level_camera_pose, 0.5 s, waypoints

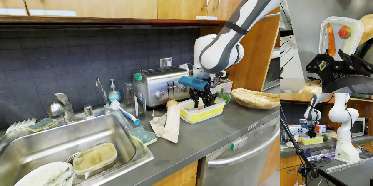R 294 325 605, 6 100 4, -48 0 88, 48. Camera 366, -2 35 94, 100 6 0
R574581401506600504452500588048

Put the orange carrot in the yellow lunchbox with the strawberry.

R576555396507600503453501588070
